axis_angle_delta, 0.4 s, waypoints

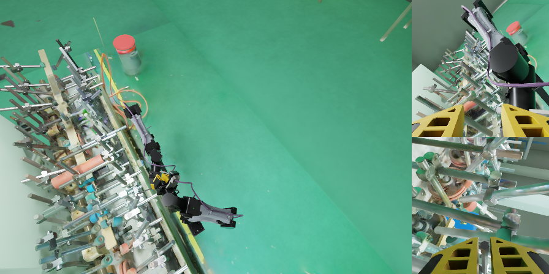R 99 82 1106, 56 78 -28, 3 31 95, 5. L 34 115 1287, -1 -99 -11, -75 8 -66, 27. Camera 8 502 2270, -25 -41 -88, -85 53 0

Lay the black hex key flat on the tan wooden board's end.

right position: -3.8 -2.1 5.7; rotation: 0.63 -0.23 0.74 16.7; gripper: 0.0
left position: 0.7 -0.2 -1.9; rotation: 0.30 0.95 -0.01 18.5; gripper: 2.6
